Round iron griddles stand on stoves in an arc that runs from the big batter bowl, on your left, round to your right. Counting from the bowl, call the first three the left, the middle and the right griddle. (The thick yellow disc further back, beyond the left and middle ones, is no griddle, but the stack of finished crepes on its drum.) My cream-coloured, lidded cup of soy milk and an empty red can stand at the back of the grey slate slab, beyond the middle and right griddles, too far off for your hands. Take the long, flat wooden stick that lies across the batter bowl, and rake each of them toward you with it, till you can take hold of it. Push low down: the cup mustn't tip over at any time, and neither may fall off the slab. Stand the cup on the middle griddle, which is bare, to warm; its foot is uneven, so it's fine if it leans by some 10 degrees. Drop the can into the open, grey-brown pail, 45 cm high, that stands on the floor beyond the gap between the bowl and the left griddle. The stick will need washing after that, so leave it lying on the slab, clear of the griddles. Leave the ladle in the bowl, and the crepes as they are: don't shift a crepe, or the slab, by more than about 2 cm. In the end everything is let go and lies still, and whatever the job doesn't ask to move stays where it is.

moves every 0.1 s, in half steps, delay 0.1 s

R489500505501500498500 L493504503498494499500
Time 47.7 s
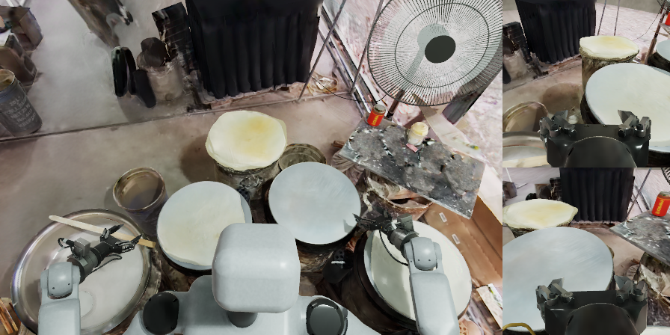C557 R605778383471559575593500536088e617736235 L386775362537557574590498457088e382741219

R477498509504500498500 L489508505497488498500
R473498508504498498500 L492508504498490499500e500462493
R473496508504498498500e504472501 L493508503498490499500e498448492
R474496509505498496500e505466503 L490516500493488500500
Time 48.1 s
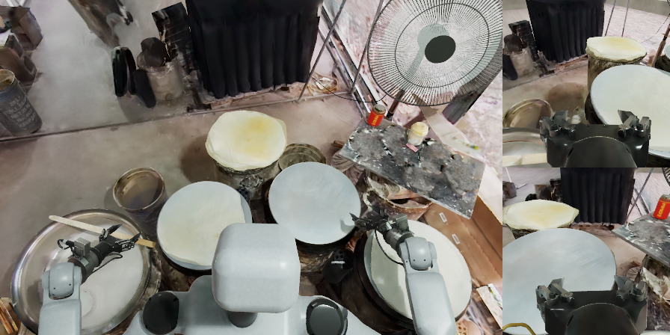C557 R602778384472558577594498535088e617735235 L384775364532557576593497463088e382739219

R468500507503496495500 L491514503496488499500
R467498509505498496500 L491510506497488498500e497462498
R466498511505498496500 L489510505497486498500e497450498
R475500505e505482506 L494512498494492501500
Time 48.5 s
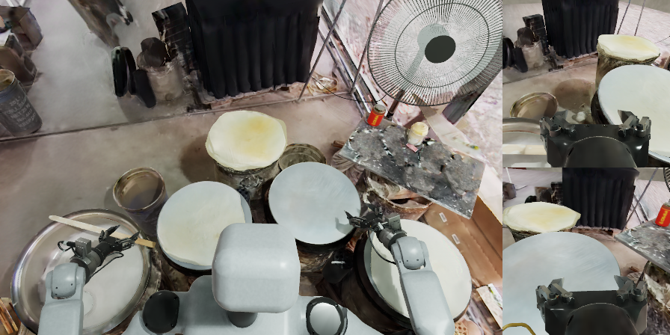C557 R597778386473556578593494536088e618732235 L381778365525558577596495473088e382733218

R477496509504498498500e505478506 L497510501496492499495
R476498508503498495500 L491510506497488498495e495458504
R467498509505498496500 L491510506497488498500e494448505
R467498509 L490516500494488501500
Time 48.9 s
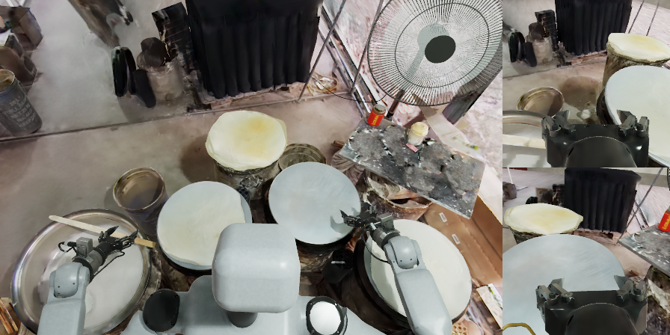C557 R592777388474554580593491536088e619729237 L379780365519560578598493481084e381726218

R467500509504498498500 L491514503496488499500
R473496508e507486512 L495510504497490498500e496476507
R473498508505498496494e507484512 L494508505498490499500e493470507
R472498510503498495494 L491512503496488499500
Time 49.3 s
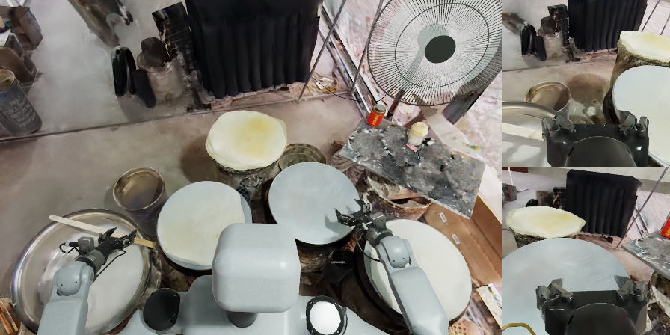C557 R587776390475552581592488536087e620728238 L376782366513562578599492490084e380722219

R467498509503496495495 L492512504496488499500
R467500509504498498500 L492512504497488498500
R467500509504498498500 L493512507497488498500
R472500505 L494508505497490498500e490484510
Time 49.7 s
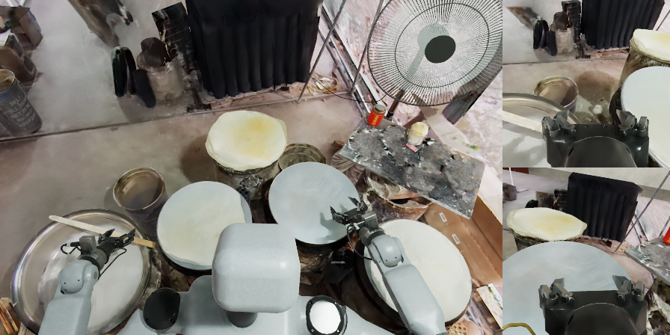C557 R582776392475551583592484537082e621727241 L373784367506564577600491500084e379720220

R474496506505498496500 L497508505497490498500e490480510
R473496511505498496500 L491512503496488499500
R464498510505498496500 L491512506496488499500
R469496510505498496500 L491512506497488498500
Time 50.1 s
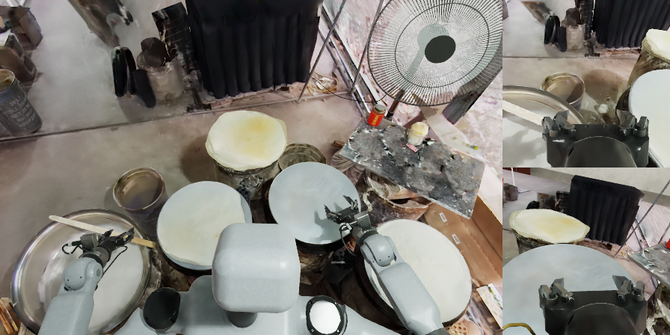C557 R577776393476549584591481537082e623727244 L371786368500566575599490509084e377719222

R466498508505496496500 L491510506497486498500
R474498509 L495508504498490499500
R474498506504498498500 L498508506498492499494
R473496508 L491510506497488498494e486494517
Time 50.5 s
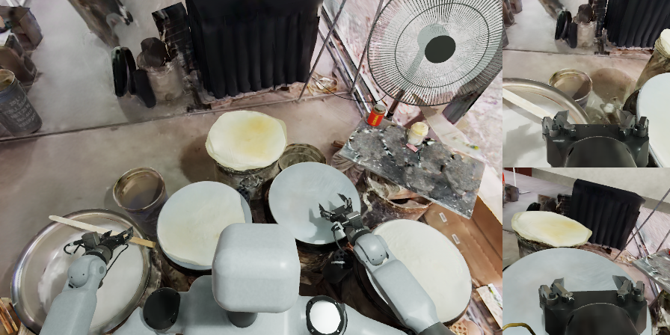C557 R572775395476547585590477537082e624727248 L369788369494567574598490518083e375720224

R467498509505498496500 L492510509497486498500e484494520
R466498511505498496500 L491510506496488499500
R466498508505498496500 L491510506497488498500
R474498506 L492508504498490499500
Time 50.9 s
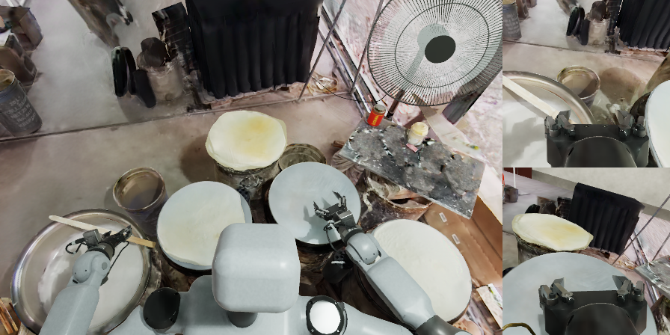C557 R567774397477544587589474537082e626726252 L366790370488569571596489528078e372719228

R474500506502498497494 L494508505498490499500
R473500508504498498494 L491510506497488498500
R467500506505498496495 L492510509497488498500
R468502507 L490510508497486498500
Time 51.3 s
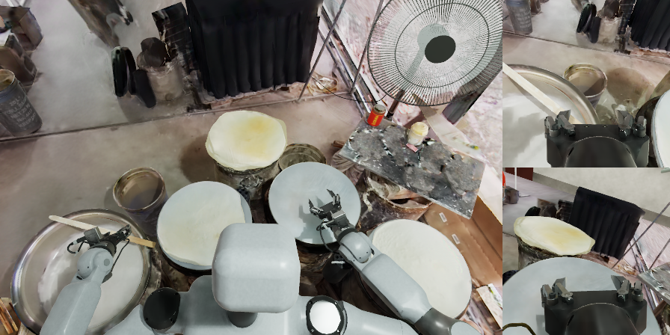C557 R562774399478542588588471536077e627726258 L364792371482571568593489536078e370720231

R466500508502496497500 L488510507497486498500
R475502505 L491508506498490499500
R477502506504498498500 L489508505497490501500
R473500508505500496500 L487510505496488499500
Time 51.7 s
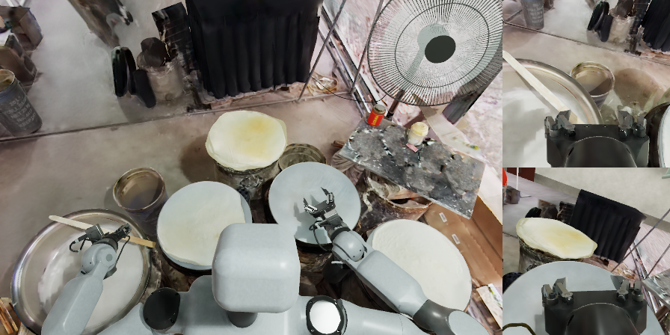C557 R557773401478540589587468537076e629725264 L362794371477573565589489544078e367721235

R467500506503498495500 L487510508497486498500e484518523
R467500506503498495500 L487510508497486498500e486520524
R468502507504498498500 L489510509498486499500
R475504505 L491508506498490499500
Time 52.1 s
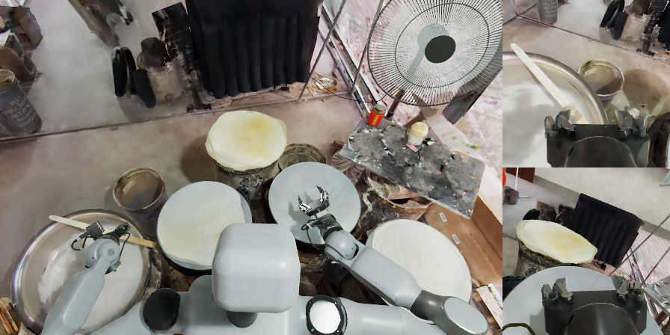C557 R551772403479538590586464536076e630724272 L359797372471575560584489553078e364723240

R477502506502498497500 L492510504497490498494
R473500508503498495500 L487508505497488498494
R467502506505498496500 L487510508497486498500
R469502506505498496500 L486510507498486499500
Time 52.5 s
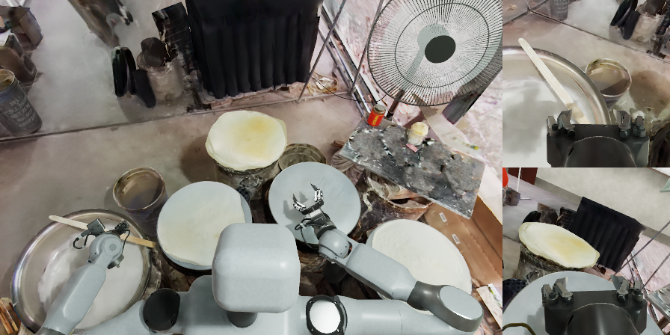C557 R546772405478535591585461535076e630724279 L357799373468576556579490560073e361724245

R468502507 L487512508498486499500
R477500506502498497500 L489510505496490499500
R478500507505498496494 L489508505496490499500
R476502508505500496494 L487508505497486498500
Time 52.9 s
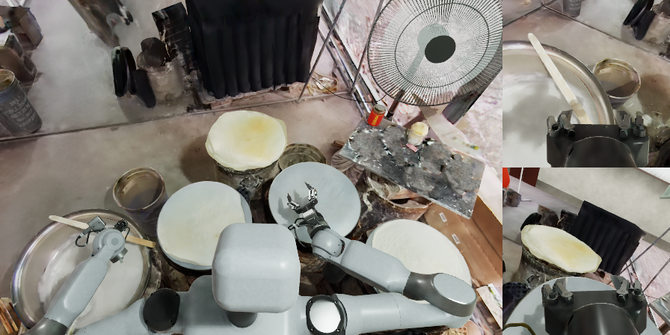C557 R541772406478533592584458535076e629724287 L354801374463578551573491567073e359724251

R470504509502498497500 L486510507498486499500
R470502509502498497500 L486510507498486499500
R473500511505500496500 L487512505497486498500
R478500507 L491508506497490498500
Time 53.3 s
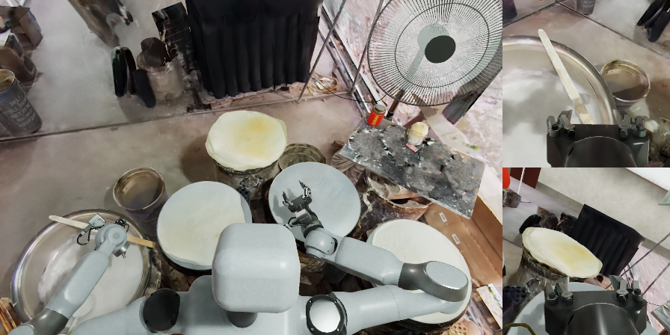C557 R536771408479531593582454534071e628724296 L351803375459579545566491575073e357724256

R478502507502498497500 L489508505496490499500
R476500510503498495500 L487510505496486499500
R470498511505498496500 L486510507497486498500
R470498511505500496500 L486510507497486498500
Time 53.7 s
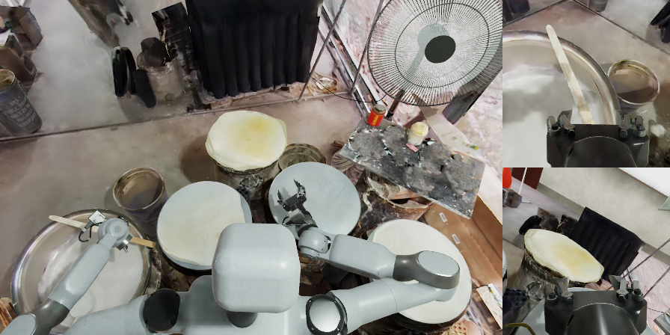C557 R531771410478529593581452534071e626724304 L349805376457581539559493580073e355724262

R472498510505500496500 L484510506498486499500
R478498507 L491508506498490499500
R480500508504498498500 L489510502496488499495
R478498511505498496500 L487510505496486499495
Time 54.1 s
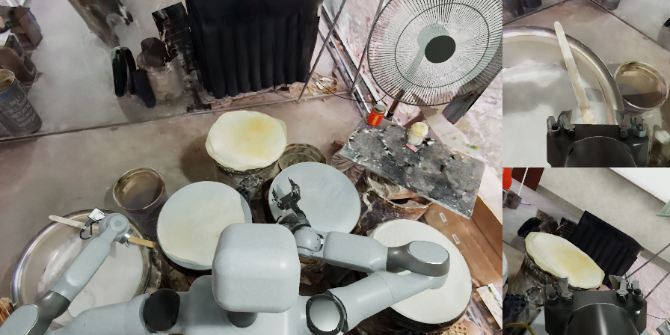C557 R526771411479526594579449532071e623725312 L347807377454582534552494585072e354724268

R476500510e482490541 L487510508498488499500
R478498507502500497500e481490538 L487508505498488499500
R480496508 L489508502496490499500
R483498508504500498500 L492506504497490498500
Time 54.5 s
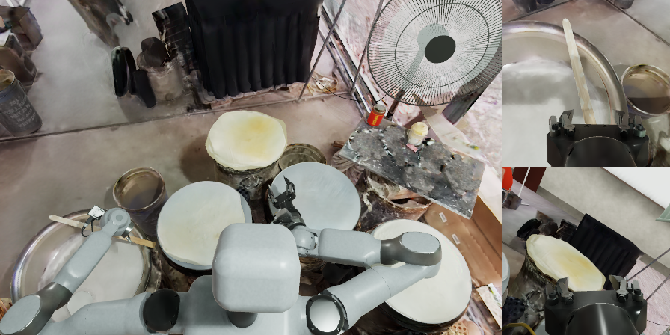C557 R521770413479525594578446532071e620724318 L344809377452583528544495590068e353724273

R484498509 L492506504498490499500
R489502505501498498500 L493504503
R492500504501498498495 L493506503498494499500
R493498503501500498495 L490508500498492499500
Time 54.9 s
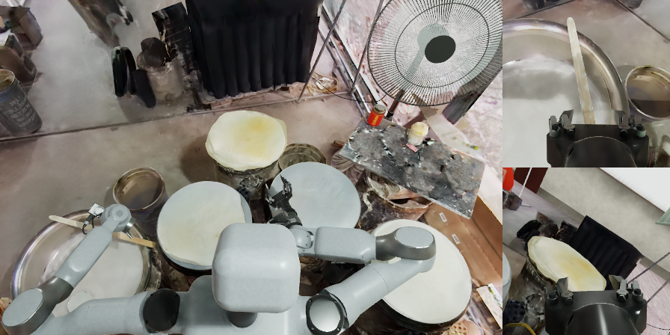C557 R519770414478524595577445531070e618724322 L343810378451584524539496592068e353724277

R492498504 L489506502497490501500
R491498503503500499500 L492508502496490499500
R492498504e489492517 L492508504498492499500
R491502503e489490517 L492506502498492499500
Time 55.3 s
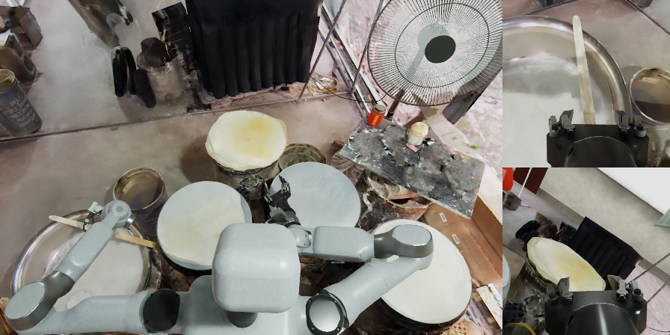C557 R517770415478522595577444531067e617724324 L342811379450584520534497594068e353724281

R492498504502500497500 L493508500498492499500
R495498504 L493508503498492499500
R495498504 L493508500496494499500
R498498503 L493506500496494499500
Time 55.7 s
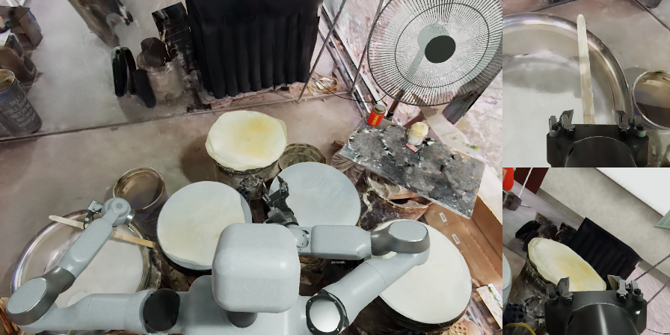C557 R516770415479522595576443530067e615724327 L340812379450585517529498596068e353724284

L492508502498492499500
L490508500498492499500
L493508500497492501500
L493506500497494501500
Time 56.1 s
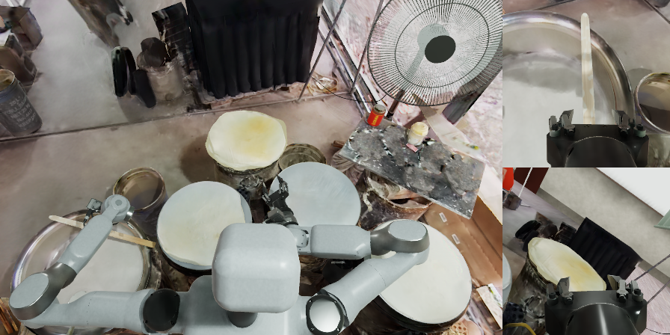C557 R516770415479522595576443530067e615724327 L339813380450585513524499597068e353724287

L497506501
L497504498
hold
hold
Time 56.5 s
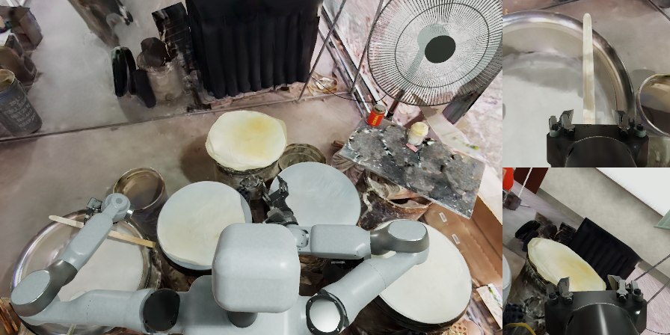C557 R516770415479522595576443530067e615723327 L338814380449586511522500598068e353724288

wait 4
L494508501
L487518501
L481524499
L481524499
L483522500
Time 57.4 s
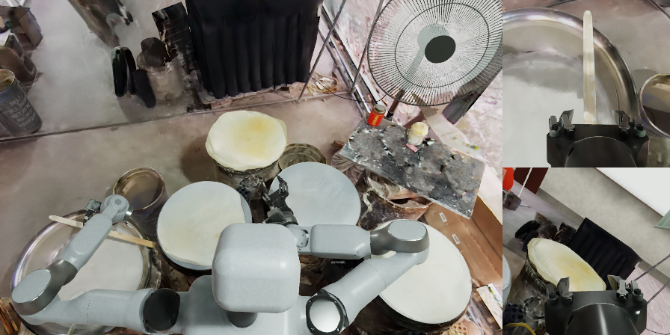C557 R516770415479522595576443530067e615723327 L336817380450586511522500598068e353724289

L484520502
L486518500
L491512499
L493510500
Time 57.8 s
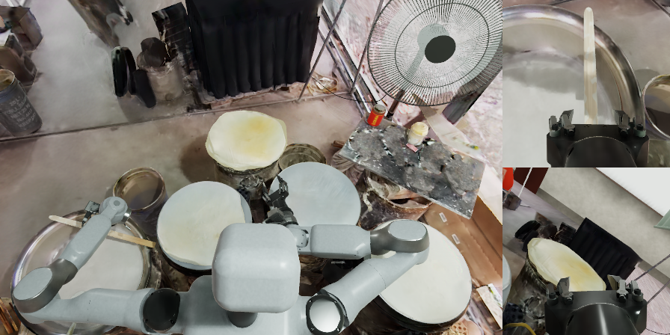C557 R516770415479522595576443530067e615723327 L333821380450586511522500598068e353724290

L492512502
L489514502
L490512500500498500500
L492510502
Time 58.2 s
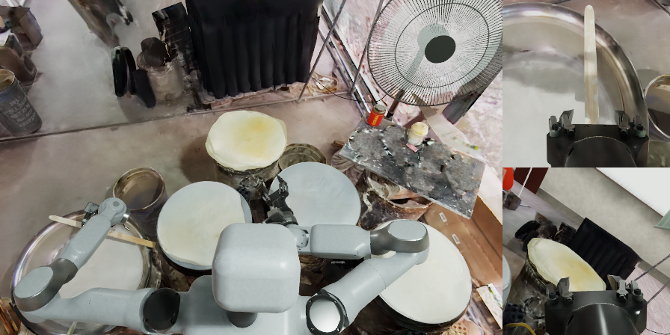C557 R516770415479522595576443530067e615723327 L331823380450586511522500598068e353724291

L492510502
L493508500
L493508500
L494508501
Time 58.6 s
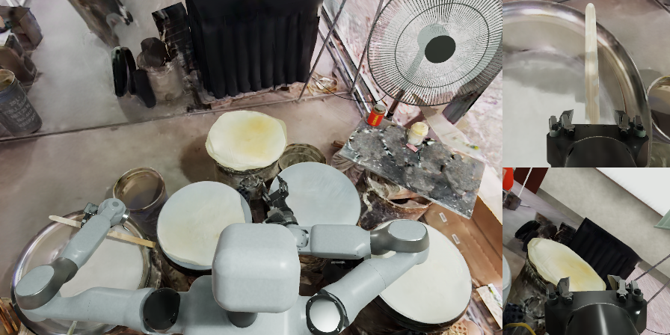C557 R516770415479522595576443530067e615723327 L330825381449586511521500598068e353724291

L494508501
L496506502
L494506501
L494506501
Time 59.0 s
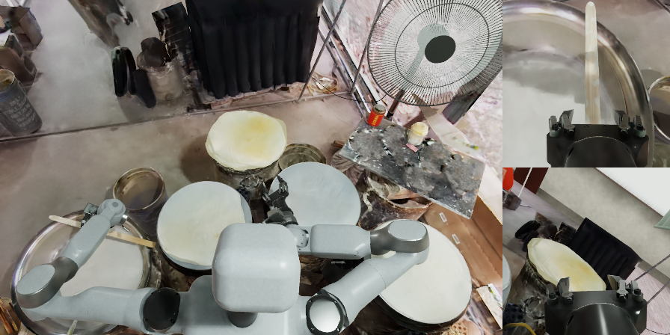C557 R516770415479522595576443530067e615723327 L329827381449586511521500598068e353724292

L493506500
L494508501
L494508501
L494508501
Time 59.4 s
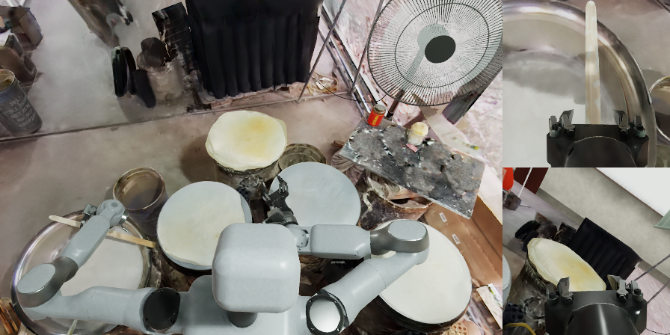C557 R516770415479522595576443530067e615723327 L328828381449586511521500598068e353724292

L497504501
L498502499500500500460
L500500500500500500460
L500500500500500500460
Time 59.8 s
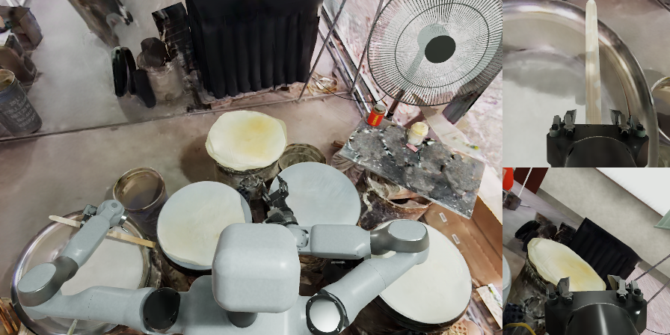C557 R516770415479522595576443530067e615723327 L327829381449586511521500598048e353724293

L500500500500500500461
L500500500500500500473
L499500502500500500475
L499500502500500500474
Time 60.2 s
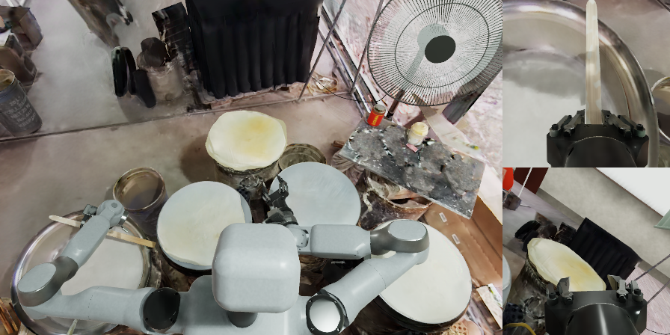C557 R516770415479522595576443530067e615723327 L327829381449586511521500598026e353724292

L500500500500500500474
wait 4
L498486503
L497470505500502500490
L492442512503506499490
L490422515503508499490
L489410519503510499490
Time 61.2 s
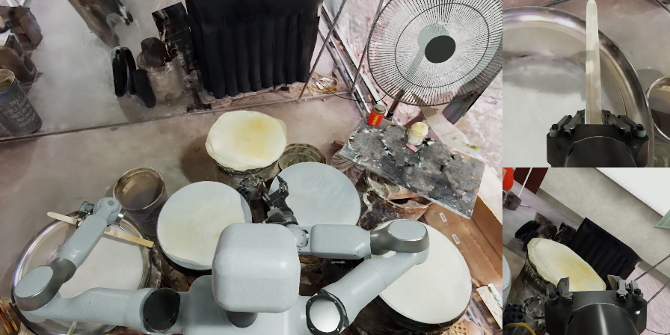C557 R516770415479522595576443530067e615723327 L326822381450586511524501597026e353724290

L491406523504510501490
L501404530507514500490
L511404537508520498490
L521402543511524498490
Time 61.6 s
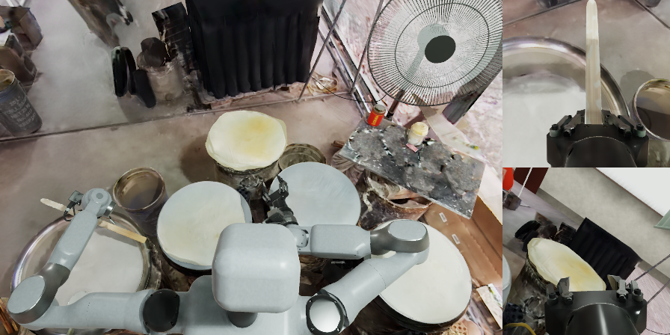C557 R516770415479522595576443530067e615723327 L326805386452586518534500594026e353724284

L525400546514526497490
L529404546514528497490
L528406544512526496490
L522426535509520497490
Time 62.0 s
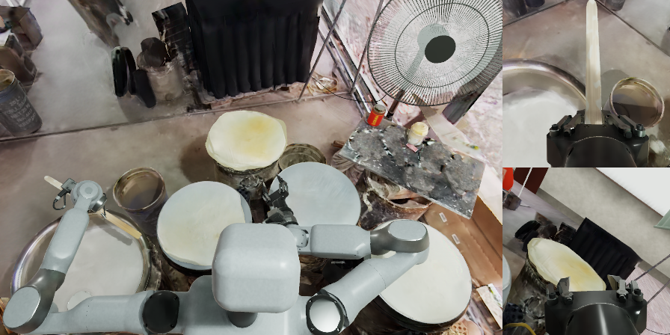C557 R516770415479522595576443530067e615723327 L331787394459585532551493586026e353725281

L512444525508512498490
L505472511506506499490
L499486504
L498496499
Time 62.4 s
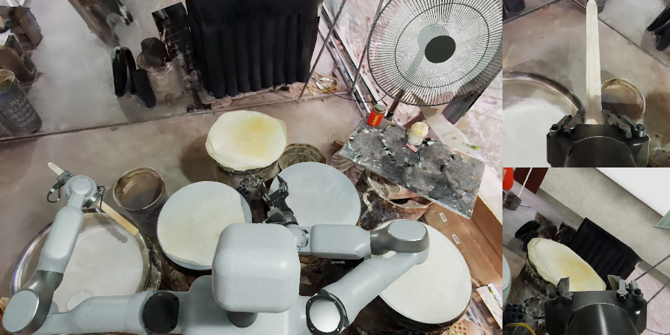C557 R516770415479522595576443530067e615723327 L334778398463584539558488581026e353725280

L499496502
L499496502
L500496500
L500496500
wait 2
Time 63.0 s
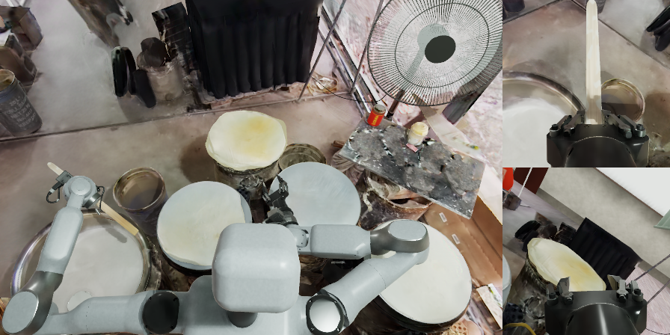C557 R516770415479522595576443530067e615723327 L334778398463584539558488580026e353725280

L505496511e500498510
L523490537504502501490e500494529
L550480575509506501490e501488559
L580474610512512501490e505484585
